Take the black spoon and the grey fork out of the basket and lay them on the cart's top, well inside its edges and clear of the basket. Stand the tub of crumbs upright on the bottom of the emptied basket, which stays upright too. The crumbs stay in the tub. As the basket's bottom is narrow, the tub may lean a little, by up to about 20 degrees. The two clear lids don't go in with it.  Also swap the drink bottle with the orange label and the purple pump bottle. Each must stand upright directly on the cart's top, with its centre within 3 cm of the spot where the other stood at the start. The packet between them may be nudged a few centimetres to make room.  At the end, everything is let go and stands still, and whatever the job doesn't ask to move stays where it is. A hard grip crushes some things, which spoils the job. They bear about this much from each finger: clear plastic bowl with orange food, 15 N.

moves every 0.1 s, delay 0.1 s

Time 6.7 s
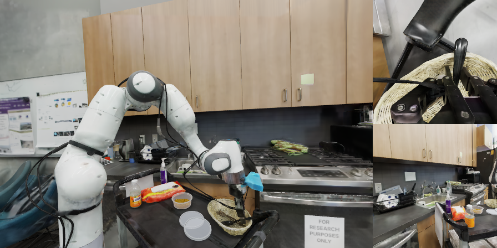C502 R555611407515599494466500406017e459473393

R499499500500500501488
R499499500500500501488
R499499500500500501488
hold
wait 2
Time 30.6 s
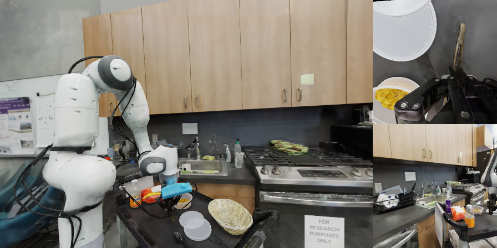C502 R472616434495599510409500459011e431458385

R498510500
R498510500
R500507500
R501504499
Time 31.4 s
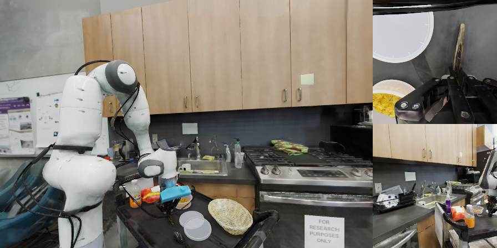C502 R471620435495599510409500458011e432460390

R501500497
R501500497
R500500498
R499500498
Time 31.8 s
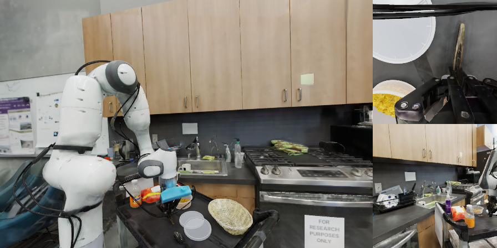C502 R472620435496599511409501458011e432460390

R499500498
R499500498
hold
hold
hold
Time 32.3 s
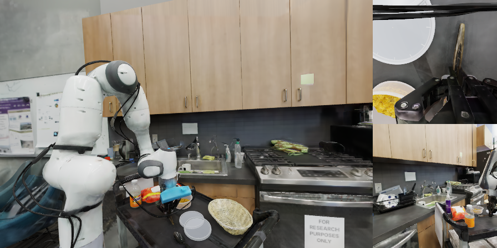C502 R472620434496599511409501458011e432460390

hold
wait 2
R500499500500500500517
R500499500500500500517
R500499500500500500517
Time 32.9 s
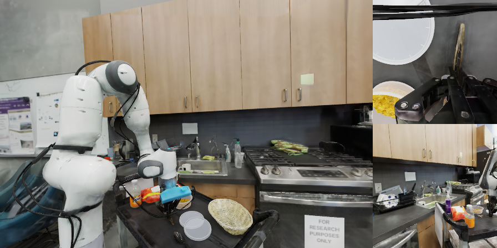C502 R472620434496599511409501458015e432460390

R500499500500500500508
hold
hold
hold
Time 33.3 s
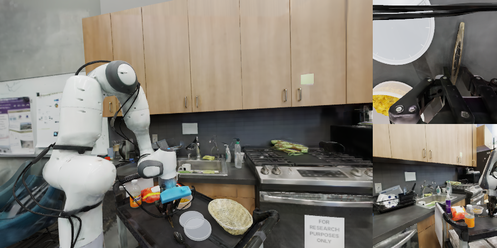C502 R472620434496599511409501458028e432460390

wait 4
R499483501500502500500
R498467501499504500500
R485448507498508501532
R469435513499510502532
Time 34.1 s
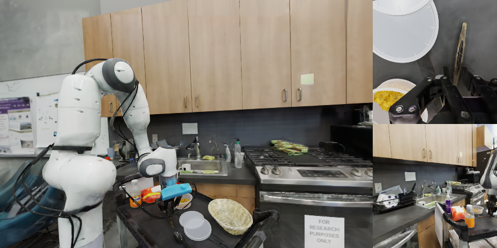C502 R473616435498600509409501459029e430459385

R455431520499511501529
R447431523499511501519
R444435523498511500509
R445438523497511500500
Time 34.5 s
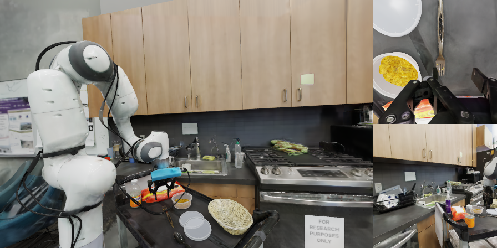C502 R462598442498600508405500467060e420455365

R444444524496511500500
R443447528495511500500
R446460529496510500500
R449472530496509501500
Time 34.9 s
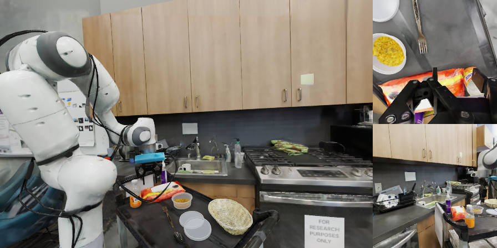C502 R446582449501600506403502478060e410456352

R453482528496507502500
R462490522496506503500
R465494521496505504500
R468497520496505504500
